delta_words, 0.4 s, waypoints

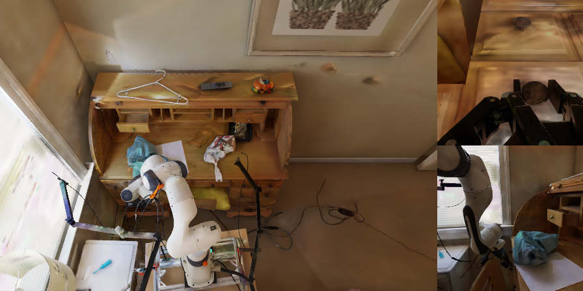R -521 1775 840, -1 85 53, -100 0 -1, 32. Camera 1838, 0 83 56, 100 -1 0

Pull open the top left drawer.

R down 1 near 27 tipnear 1 close 32
